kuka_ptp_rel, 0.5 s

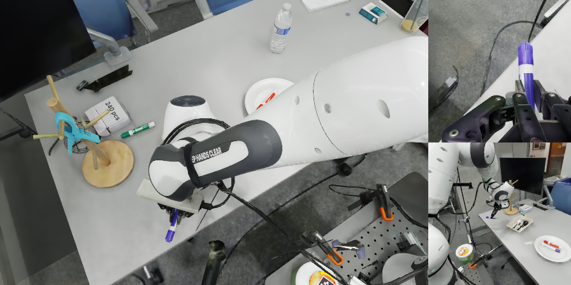R joints 20 35 15 -109 30 135 59, 446 420 90, -33 38 -86, 75 66 0, 17. Camera 265 411 827, 38 -24 -89, -53 -85 0

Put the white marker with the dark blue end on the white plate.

PTP_REL {A1 -4.70, A2 -3.33, A3 -1.51, A4 -3.97, A5 0.95, A6 -0.74, A7 -3.73}
GRIP(0.0)
